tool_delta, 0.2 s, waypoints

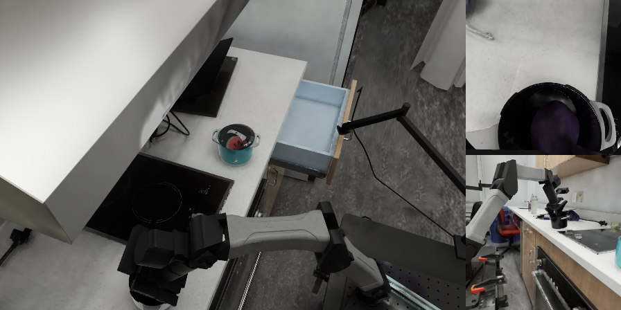R -149 809 323, -57 81 10, 15 -1 99, 65. Camera 883, 0 75 66, 100 0 0

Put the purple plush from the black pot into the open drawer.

R477504481514491477501
